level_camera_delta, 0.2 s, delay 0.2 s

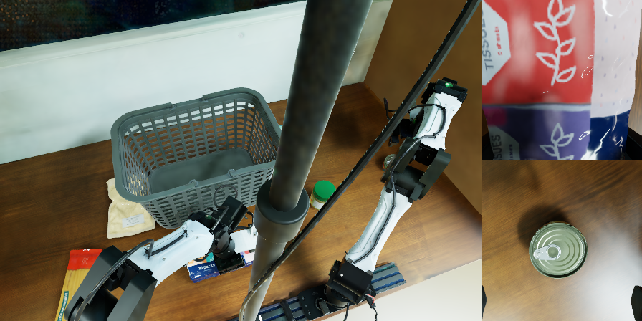R 536 749 622, 9 98 17, 98 -6 -19, 104. L -23 841 295, 23 97 9, 31 1 -95, 68. Camera 886, 0 80 60, 100 0 0

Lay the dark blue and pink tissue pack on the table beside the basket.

R500500500500500500501 L497504494498501497496
